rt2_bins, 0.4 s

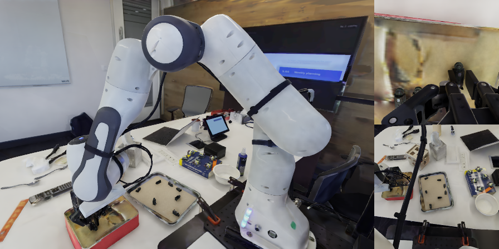R 436 357 75, 0 0 -100, -15 99 0, 19. Camera -131 487 664, 65 -68 -35, -70 -71 6

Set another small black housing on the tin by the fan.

0 127 126 145 128 128 128 197
